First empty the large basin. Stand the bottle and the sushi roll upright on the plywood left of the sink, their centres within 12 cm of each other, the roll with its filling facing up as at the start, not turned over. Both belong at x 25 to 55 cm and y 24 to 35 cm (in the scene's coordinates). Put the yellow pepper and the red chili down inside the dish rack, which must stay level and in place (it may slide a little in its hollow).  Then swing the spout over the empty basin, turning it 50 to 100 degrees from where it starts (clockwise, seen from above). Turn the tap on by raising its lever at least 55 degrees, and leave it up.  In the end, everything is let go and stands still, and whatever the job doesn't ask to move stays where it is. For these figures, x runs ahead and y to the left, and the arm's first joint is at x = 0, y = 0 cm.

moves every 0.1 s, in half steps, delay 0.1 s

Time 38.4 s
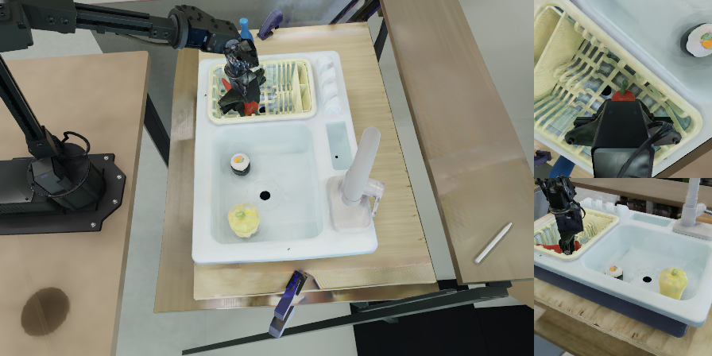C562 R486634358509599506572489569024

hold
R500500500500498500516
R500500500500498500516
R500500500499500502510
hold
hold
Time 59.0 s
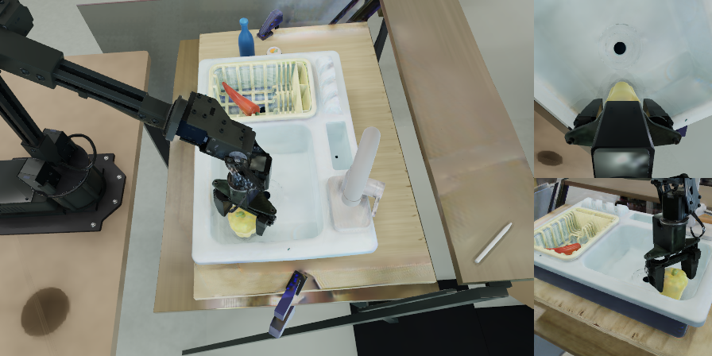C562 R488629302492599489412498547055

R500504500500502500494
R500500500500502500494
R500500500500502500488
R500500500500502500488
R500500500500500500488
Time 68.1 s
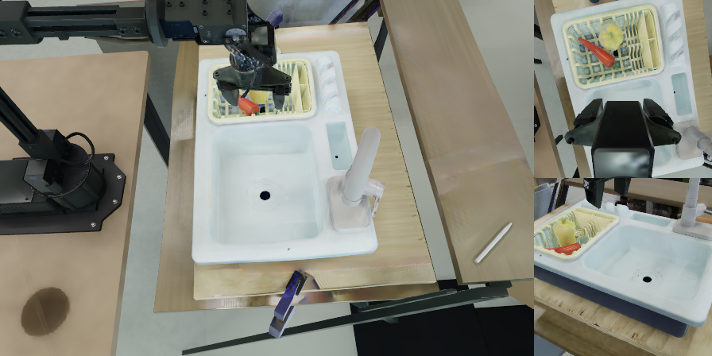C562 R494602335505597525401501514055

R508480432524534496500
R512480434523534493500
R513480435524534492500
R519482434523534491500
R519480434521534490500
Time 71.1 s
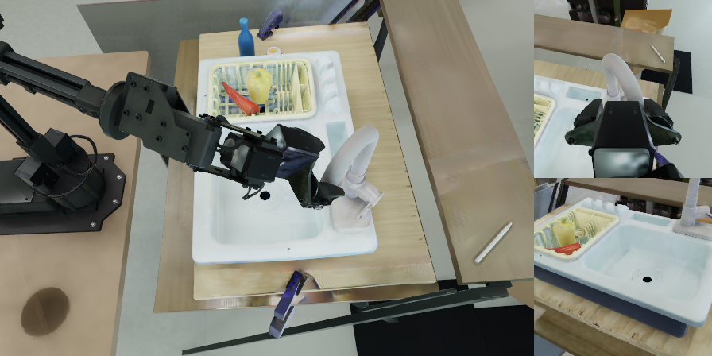C562 R513593302571568520473501596055

R485486557499528497500
R492488557500526496500
R496490554500520496500
R500492545499512497500
R502494542501510498500
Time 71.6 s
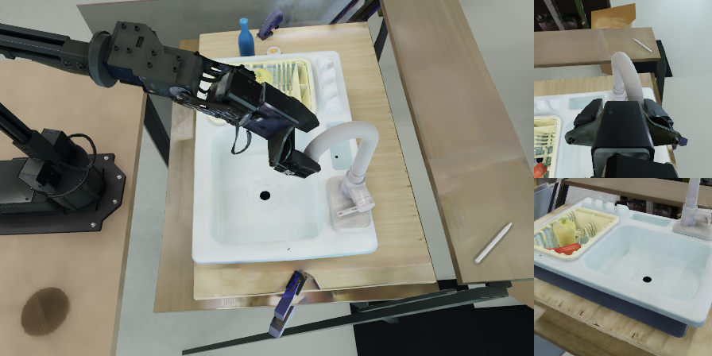C562 R510592310573568498501502600055

R502494537502510497500
R503496533501508498500
R504496531501508498500
R503496525503506499500
R504496524503506499500
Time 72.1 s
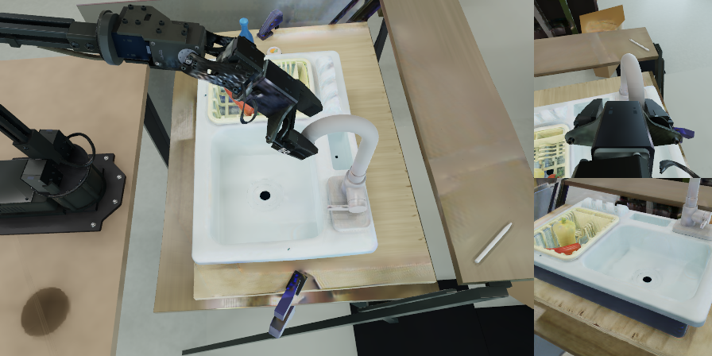C562 R511592315574567489513502599055

R504498524501508498500
R501498520
R501500517
R501500510
R500496507
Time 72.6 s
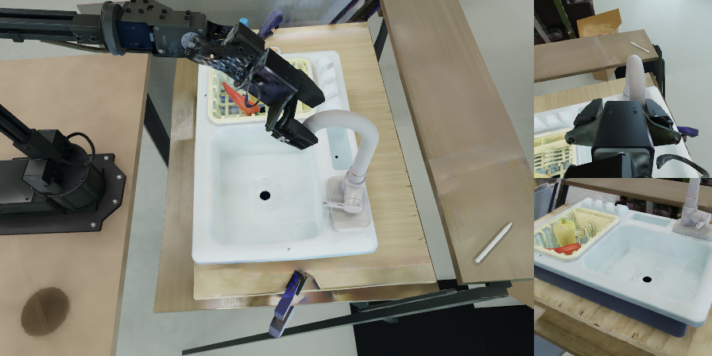C562 R511591318574565486517502599055

R500498507
R500498507
R498500506
R500500504
hold
hold
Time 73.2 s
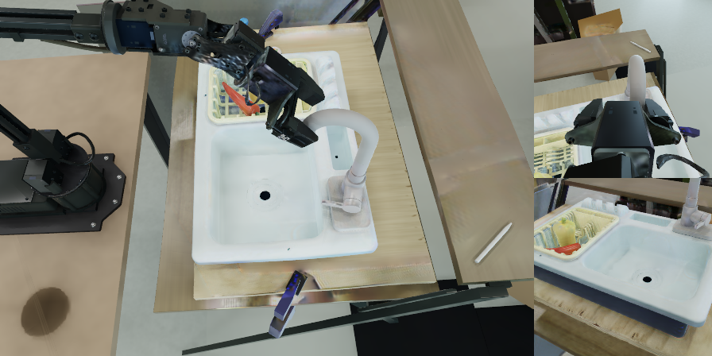C562 R511591318574565487516501599055

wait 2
R484508499
R469516497
R453530491
R448532485498498499500
R465542470498494499500
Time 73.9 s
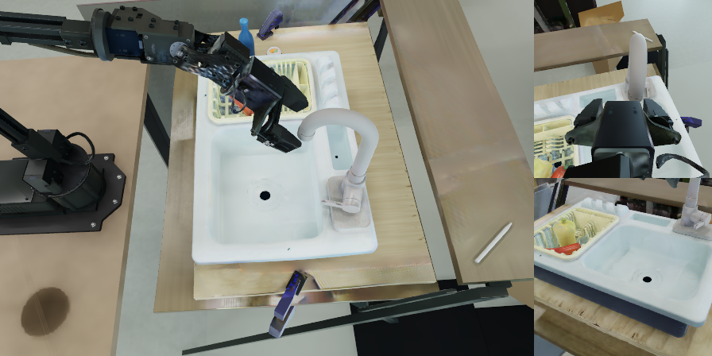C562 R505597319573568489515501599055

R484550461501490498500
R499558450503492499494
R506560442500492500494
R509566442501492503488
R503548454502500504488
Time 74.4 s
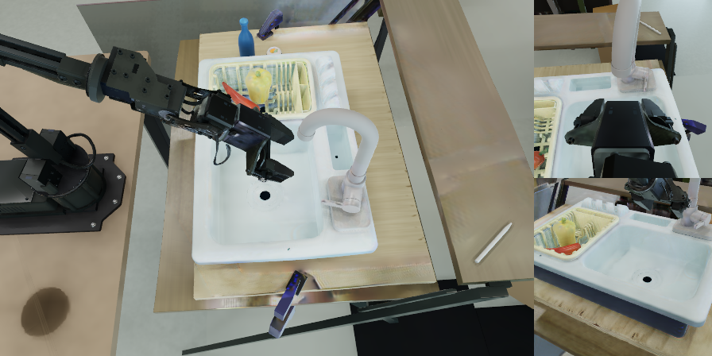C562 R504608313576566499499502600048

R503544462502504501488
R511540469500500500488
R508544469501500503488
R506538473501500503488
R506528475502502501488
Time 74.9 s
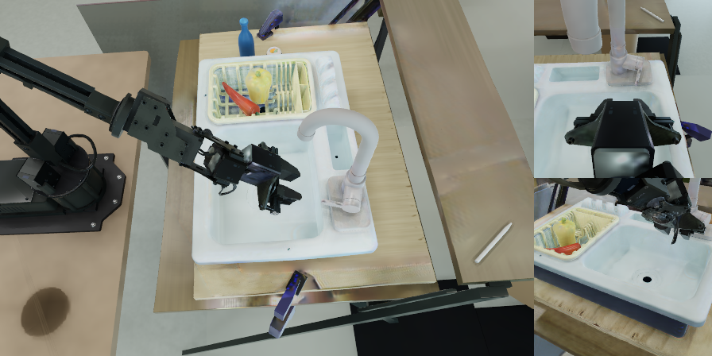C562 R506618308575566503495501600026

R503518481500504500488
R507508485500504500489
R510504492498504499492
R512506493498504499494
R512506496498502499495
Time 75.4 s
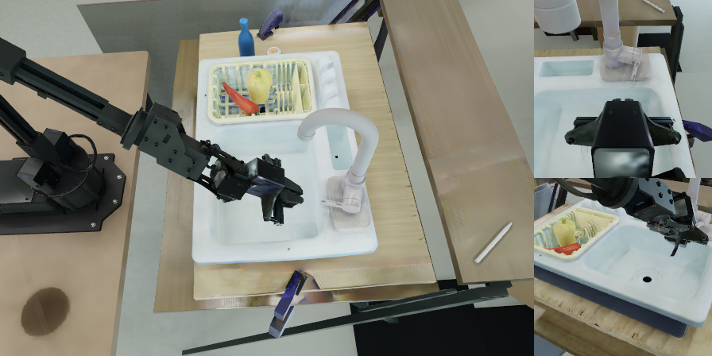C562 R507623306573568503495500600004

R514506497
R515502495
R510498495
R506498494
R503496492
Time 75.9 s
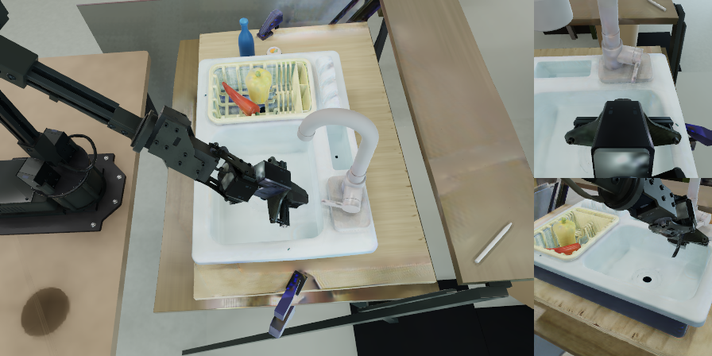C562 R509624306573568503495501600000

R503496492
R503496492
R503496492
R503496495
R502498494
R500500496
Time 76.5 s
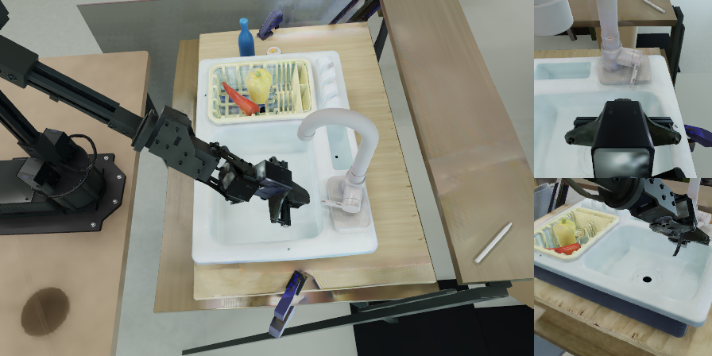C562 R509624306574568503495501600000

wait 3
R504502498
R509502494
R516504489
R521504485
R516502489
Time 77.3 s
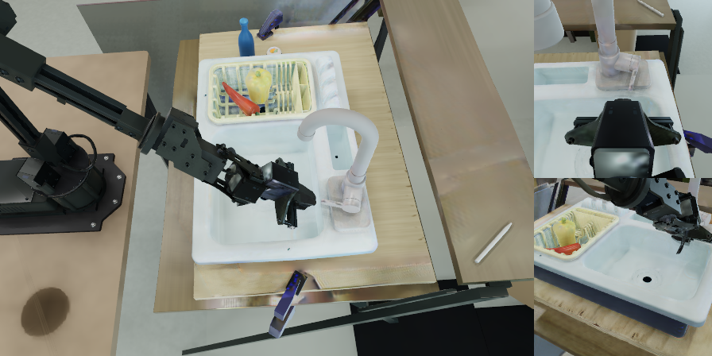C562 R512624305574567502495502600000

R510498488502502501500
R507478493
R506462502
R512452508
R518450509
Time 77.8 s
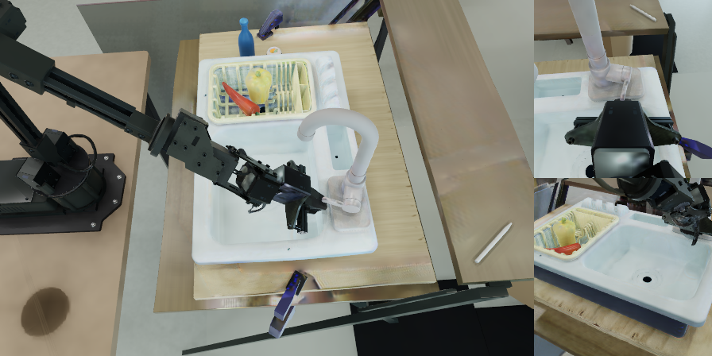C562 R515621303574568501499500600000

R521464504
R521484504
R515500503
R511506502
R489506502
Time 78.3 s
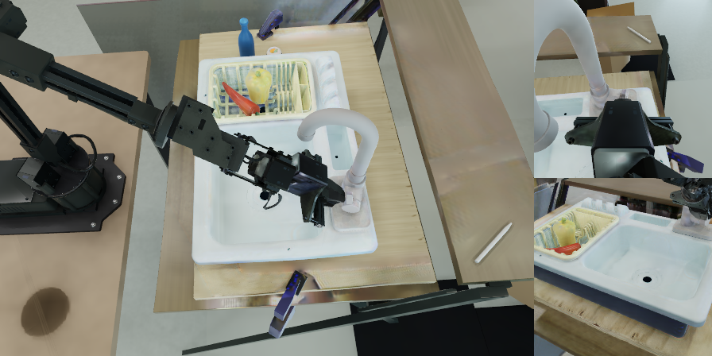C562 R520614302576565500500501600000

R472502503
R447494509
R429486511
R430474520500500500540
R441468526498498499540
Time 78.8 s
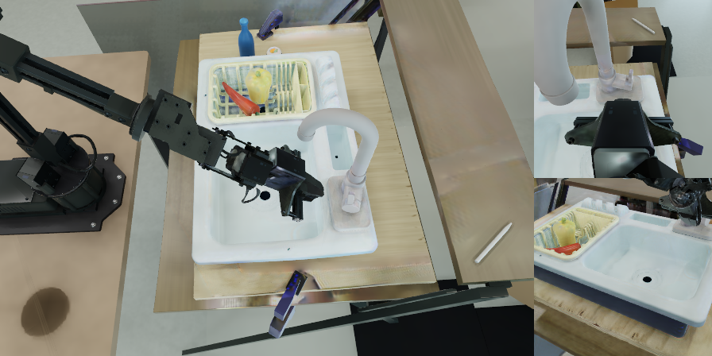C562 R512613305575566501498501600005

R460480517498498499540
R460478525499498502525
R452472538500498504512
R456472538
R466474535
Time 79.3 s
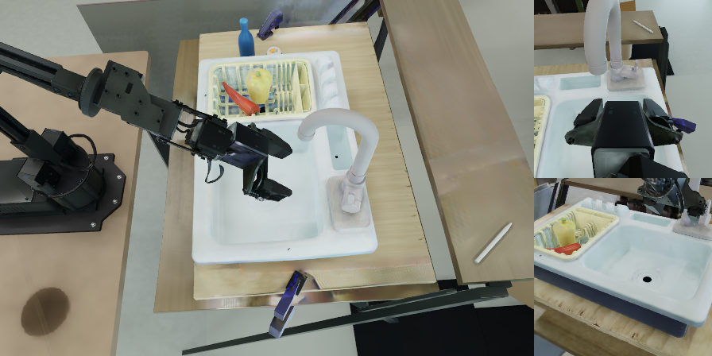C562 R502606309576565499500501600055

R477490521
R488500511
R491508503
R491510503
R492510505
R492508505
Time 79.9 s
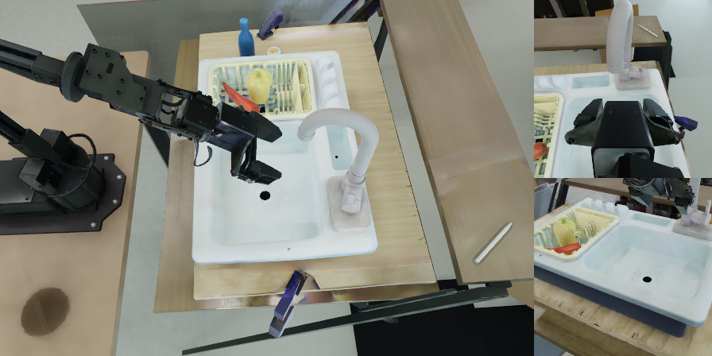C562 R499603312577564500499501600055

R494506501
R497502501
hold
hold
hold
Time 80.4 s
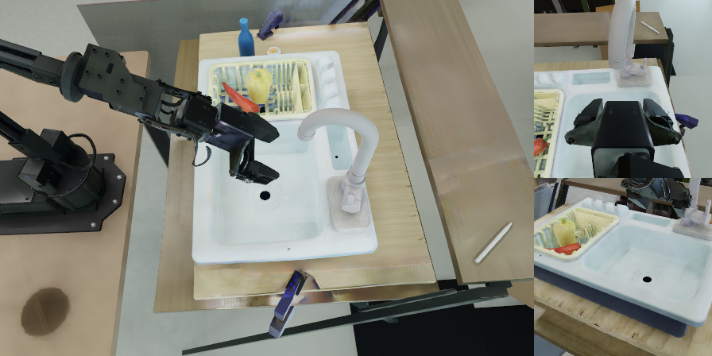C562 R498604313576566500498502600055

hold
hold
hold
hold
hold
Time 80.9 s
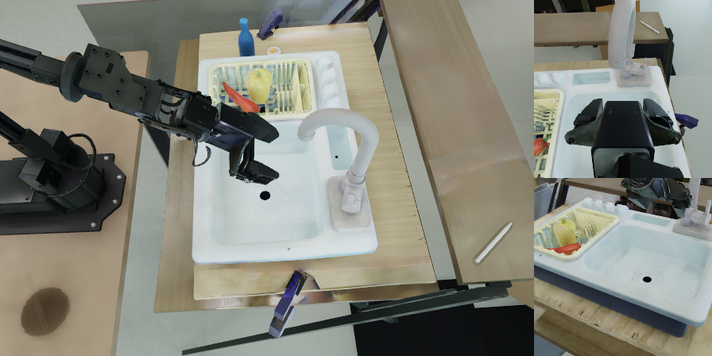C562 R498604313575566500498502600055

hold
hold
hold
hold
hold
